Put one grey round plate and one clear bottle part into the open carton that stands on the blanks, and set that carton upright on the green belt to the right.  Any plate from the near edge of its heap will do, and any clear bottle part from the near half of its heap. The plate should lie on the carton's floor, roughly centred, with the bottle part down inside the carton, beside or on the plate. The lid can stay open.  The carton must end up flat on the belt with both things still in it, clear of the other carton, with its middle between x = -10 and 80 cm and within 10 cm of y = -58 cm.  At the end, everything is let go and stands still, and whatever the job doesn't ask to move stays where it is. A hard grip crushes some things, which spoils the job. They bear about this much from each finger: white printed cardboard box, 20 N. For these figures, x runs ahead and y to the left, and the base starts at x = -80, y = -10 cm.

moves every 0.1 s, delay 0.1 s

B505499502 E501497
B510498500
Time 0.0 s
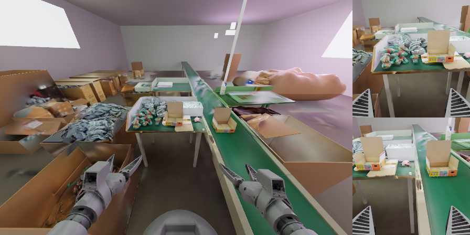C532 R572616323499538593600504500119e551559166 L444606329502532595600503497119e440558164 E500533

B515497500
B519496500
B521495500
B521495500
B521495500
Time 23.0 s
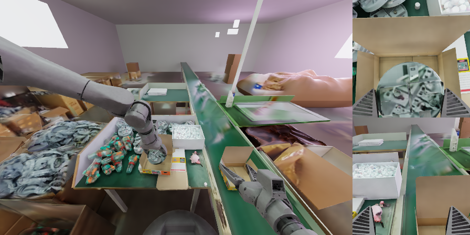C532 R570615325500538593600504498119e548558168 L473628352506596526599497486106e411486302 E500533

L500506501499499501500
L500506501e510497505
L500503501e510494503
hold
L500497503
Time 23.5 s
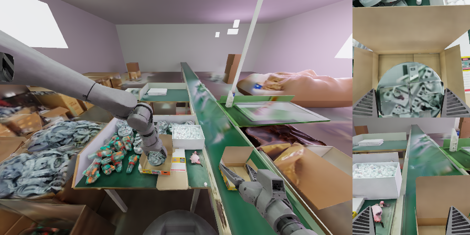C532 R570615325500538593600504498119e548558168 L473631351505597525599498487106e414486304 E500533

L500498502
L500498502
L500498501
hold
hold
hold
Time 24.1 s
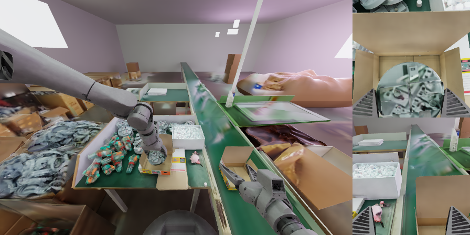C532 R570615325500538593600504498119e548558168 L473630352505597525599498488106e415486304 E500533

hold
L500508504
L500516509
L499527512
L499530511500499500500
L499529509
L499518504
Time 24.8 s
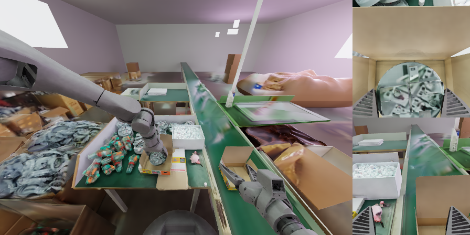C532 R570615325500538593600504498119e548558168 L473639357505597526599498489106e418491309 E500533

L499515501
L500515500
L499516500
L500513500
L500511500
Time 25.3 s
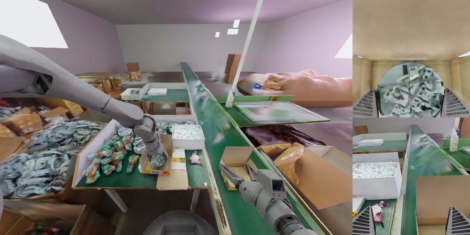C532 R570615325500538593600504498119e548558168 L473647358505597525599498489106e420496312 E500533

L500509500
L499508500
L499508500
L500508500
L500508500
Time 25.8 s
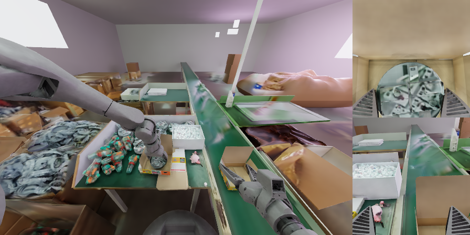C532 R570615325500538593600504498119e548559168 L473650358505597525599498489106e421499313 E500533

L499505500
L499503500
hold
hold
L500501500500500500514
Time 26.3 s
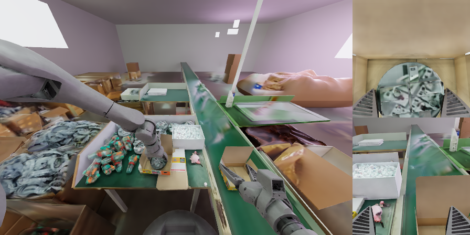C532 R570615325500538593600504498119e548559168 L472651358505597525599498489106e421500314 E500533

L500501500500500500514
L500501500500500500511
hold
hold
hold
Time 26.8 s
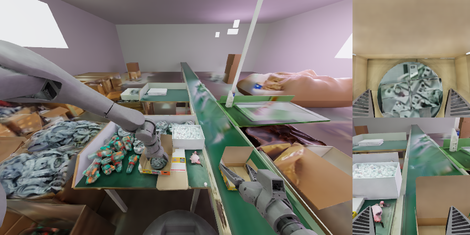C532 R570615325500538593600504498119e548559168 L472652358505597525599498489118e421499314 E500533

hold
L500489499
L500478498500501500500
L499461495501502500500
L500449494
L496444494502502500500
L493443496e478471467
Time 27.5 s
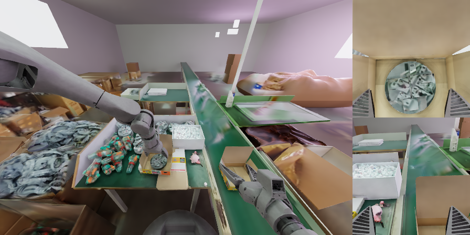C532 R570615325500538593600504498119e548559168 L472637356505596526599498487118e416491307 E500533

L482457498500500500500
L473471501498499500500
L470480501497498500500
L469487503497498500500
L466494502496497500500
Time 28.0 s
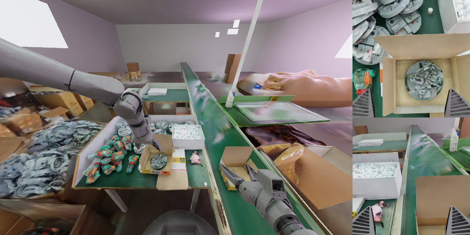C532 R570615325500538593600504498119e548559168 L461621355505597524599498487118e407483295 E500533

L465497502496497500500
L465497499497498500500
L464497496497499500500
L466497494497499499500
L467497492497500499500
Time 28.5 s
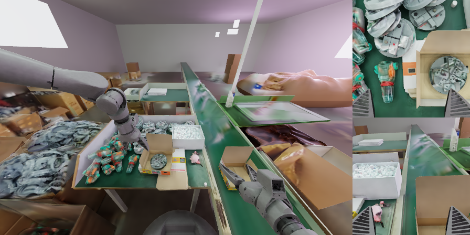C532 R570615325500538593600504498119e548559168 L443621354503598517600498491118e400484289 E500533

L469497489
L474496490498500499500e478514480
L483496493e482515484
L486505497499499500500
L490511499499498500500
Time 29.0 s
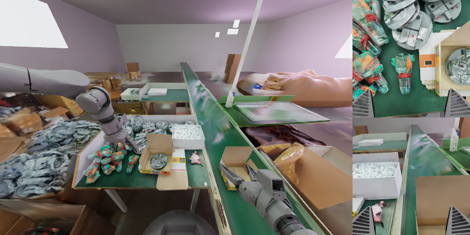C532 R570615325500538593600504498119e548559168 L430620351504599514600497491119e392489283 E500533

L492511500
L494510501499499501500
L496508501
L497506501
L497504501499499500500e498507502
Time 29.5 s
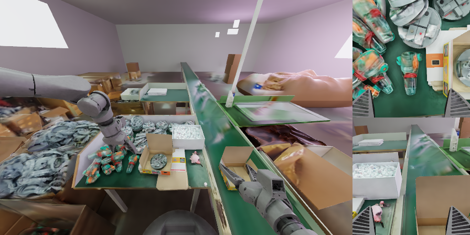C532 R570615325500538593600504498119e548559168 L427625351503599513600498492119e392491284 E500533

L497504501
L496507498
L497506499
L499502499
hold
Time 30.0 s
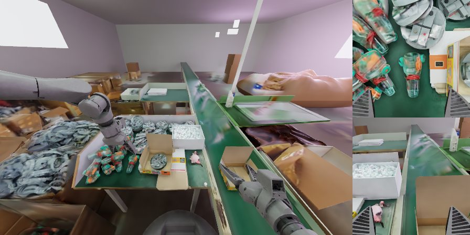C532 R570615325500538593600504498119e548559168 L425627353502599513600498494119e392493285 E500533

hold
hold
L502508498500500501460
L503517498500500501460
L503522498500500500460
L504523498500501500485
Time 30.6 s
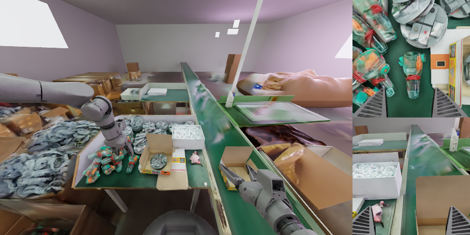C532 R570615325500538593600504498119e548559168 L425631352502599513600499494072e392495287 E500533

L505526498500501500493
L505530497
L503534498
L502534499
L501530500e502519512
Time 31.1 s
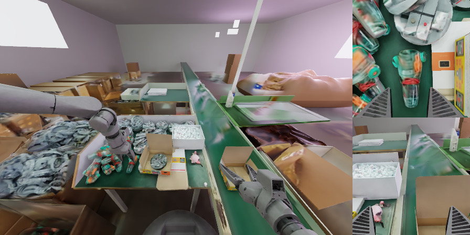C532 R570615325500538593600504498119e548559168 L427645352502599513600499493060e393500292 E500533

L501517499e500514506
L498516496
L498515500
L500515501
L501512501
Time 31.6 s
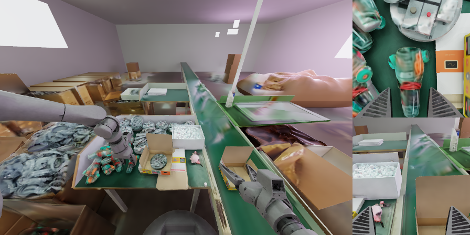C532 R570615325500538593600504498119e548559168 L427654352502599513600499493060e394506296 E500533

L500509501
L500507501
L500506501
L501506501
L501506502
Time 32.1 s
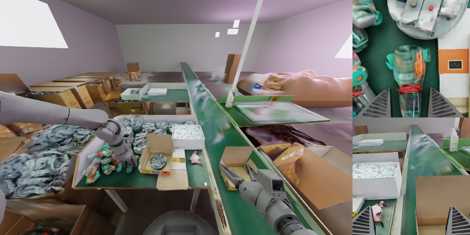C532 R570615325500538593600504498119e548559168 L426658352502599512600499493060e395508298 E500533

L501506502
L500504501
hold
hold
hold
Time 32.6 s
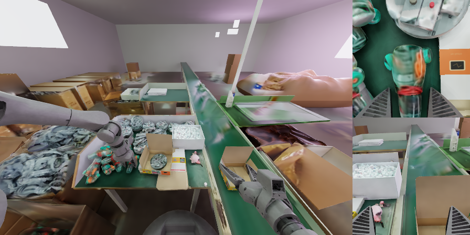C532 R570615325500538593600504498119e548559168 L427660352502599512600499493060e396509299 E500533

L500500501500500500495
L500500501500500500495
L500500500500500500490
L501500500500500500490
L501500500500500500490
L500500500500500500490
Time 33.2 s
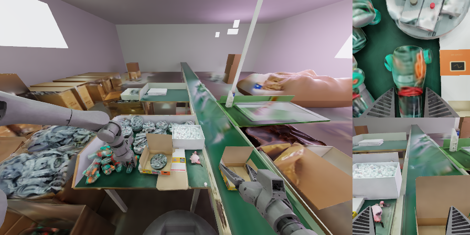C532 R570615325500538593600504498119e548559168 L427660353502599513600499493044e396509299 E500533

L500499500500500500490
L500499500500500500490
L500500500500500500495
L500500500500500500490
L500499500500500500495
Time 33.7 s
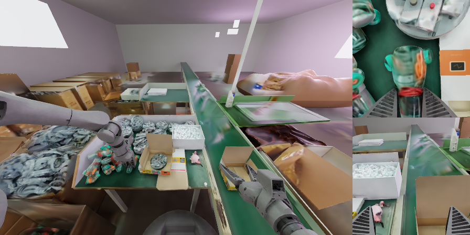C532 R570615325500538593600504498119e548559168 L427660353502599513600499493038e396509299 E500533

L500500500500500500495
L500493500500500500495
L500486500500500500505
L500471499
L500460499
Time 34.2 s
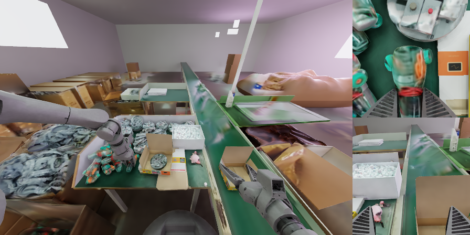C532 R570615325500538593600504498119e548559168 L427656353502599513600499493038e395507297 E500533

L500448501500503500500
L499442502501505500500
L499440501501510500500e488483472
L501442499502514500500e489486474
L504458493501517500500
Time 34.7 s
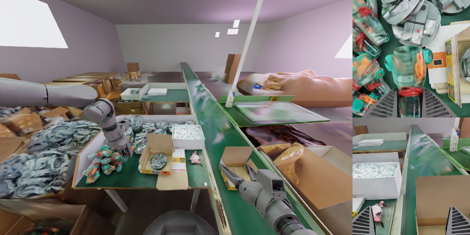C532 R570615325500538593600504498119e548559168 L427630352503599513598500483038e391497287 E500533

L511469491501520500500
L516481489501520500500
L518489487500520500500
L522494489499520500500
L524497490499520500500e509488506
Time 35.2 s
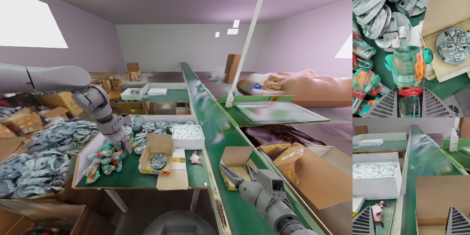C532 R570615325500538593600504498119e548559168 L433618348507599513587501451038e390493282 E500533

L527500492499520500500e513485511
L531496499500521501500
L534498502500521501500
L535502499499520501500
L535504500499520501500
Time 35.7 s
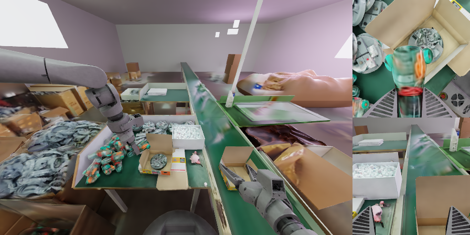C532 R570615325500538593600504498119e548559168 L447617346510599510564501423038e396488288 E500533

L535505502499520501500
L522505500499512500500e520490513
L519507500499511500500e519491512
L520505507501514501500
L520505506501513501500
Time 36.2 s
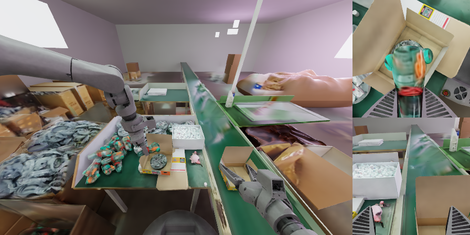C532 R570615325500538593600504498119e548559168 L460619347511599506541501409038e405484295 E500533

L512510503500510500500
L507511503500508500500
L505512502499506500500
L504510502499505500500
L502508501500504500500
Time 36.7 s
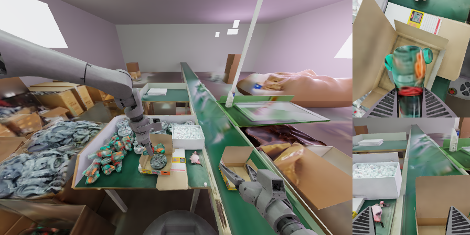C532 R570615325500538593600504498119e548559168 L465623349512599505526502404038e410485300 E500533

L502507501
L502507500500503500500
L502507501500504500500
L502507501500503500500
L501505501
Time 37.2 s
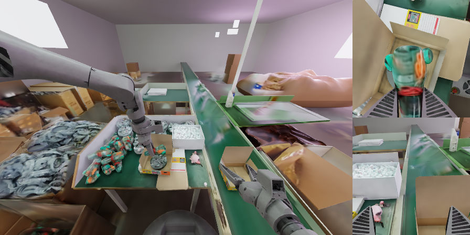C532 R570615325500538593600504498119e548559168 L466625350512599505521502402038e411486302 E500533

L500503500
hold
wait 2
L499509503
L499517506
L499527507499501500500
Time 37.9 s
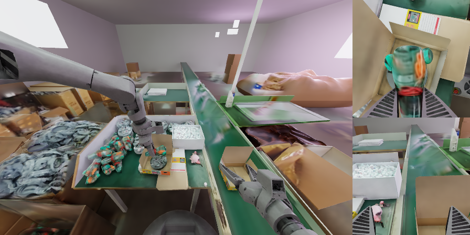C532 R570615325500538593600504498119e548559168 L466628351512599505520502402038e412488303 E500533

L500530507
L500528504
L500517502
L499514500
L499514500
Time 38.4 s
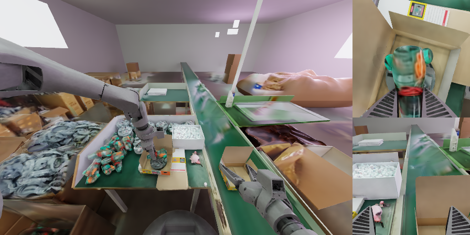C532 R570615325500538593600504498119e548559168 L466639354513599504519502402038e415494309 E500533

L499515500
L500512500e498512504
L500510500e498511503
L498509498
L498507500
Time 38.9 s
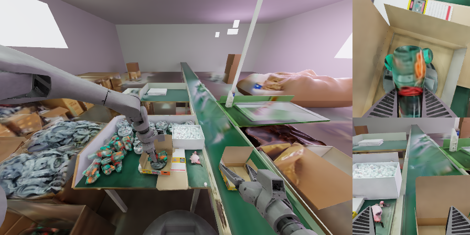C532 R570615325500538593600504498119e548559168 L467645354513599504519501402038e415499311 E500533

L499506501
L499506501
L500506501
L500503501
hold
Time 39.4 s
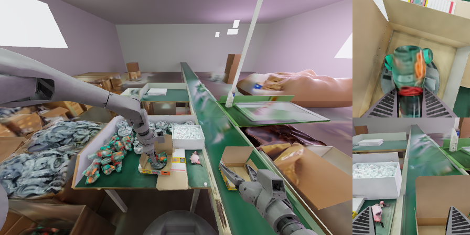C532 R570615325500538593600504498119e548559168 L466648354512599504519501402038e415500311 E500533

hold
hold
R495500501500498500460 L500500500500500500523
R491500502499496500460 L500500500500500500523
R481501505498491501460 L500490499500499500515
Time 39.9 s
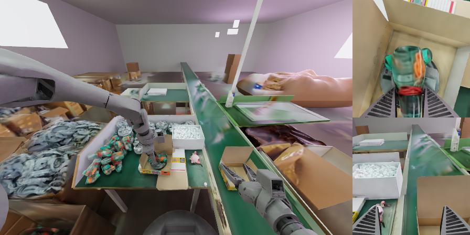C532 R569616325499538592600504500088e549560168 L466648354512599504519501402050e415500311 E500533

R473499508498487502460 L499479497500498500500
R471499509499486502460 L499468496500497500500
R472498508499487501477 L499462495500496500500
R474499507499488501493 L499463495500496500500
R473499508499487501500 L493464496500495500500
